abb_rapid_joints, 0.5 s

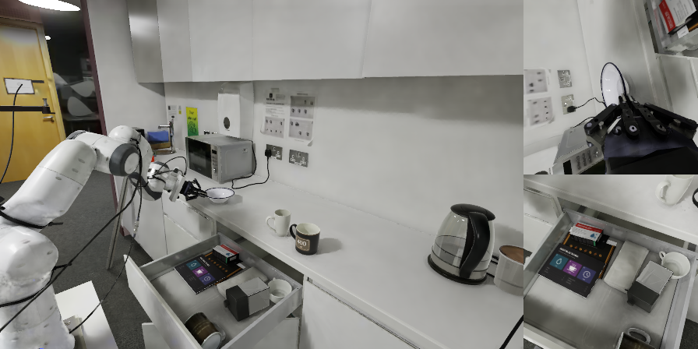R joints 22 44 21 -87 -97 120 29, 724 365 52, 82 -35 -45, -43 14 -89, 7. Camera 83 -775 578, 65 70 -30, 74 -67 2
MoveAbsJ [21.8,44.4,21.5,-86.9,-96.5,119.7,29.2], vmax, fine, tool0;
g_MoveTo 7.3;

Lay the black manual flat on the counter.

MoveAbsJ [21.2,44.0,21.7,-87.9,-97.0,120.2,29.6], vmax, fine, tool0;
g_MoveTo 34.2;
